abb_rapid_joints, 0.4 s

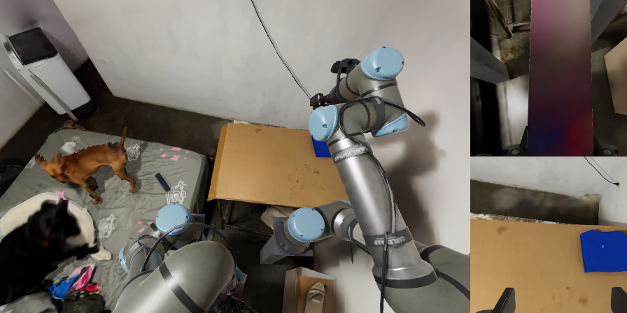R joints -73 -55 -110 -79 82 15, 375 -305 1322, 47 -2 -88, -1 -100 1, 88. L joints 139 -124 -140 -14 105 -114, -277 18 765, 29 -10 -95, -31 -95 1, 48. Camera -200 15 1874, 53 1 -85, 4 -100 1
T_ROB_R: MoveAbsJ [-73.2,-54.9,-110.3,-79.3,82.3,15.5], vmax, fine, tool0;
T_ROB_R: g_MoveTo 87.6;
T_ROB_L: MoveAbsJ [139.0,-123.7,-139.6,-13.8,105.0,-114.3], vmax, fine, tool0;
T_ROB_L: g_MoveTo 47.9;

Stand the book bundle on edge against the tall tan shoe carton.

T_ROB_L: MoveAbsJ [141.6,-126.5,-137.3,-12.5,105.3,-112.2], vmax, fine, tool0;
T_ROB_L: g_MoveTo 9.4;
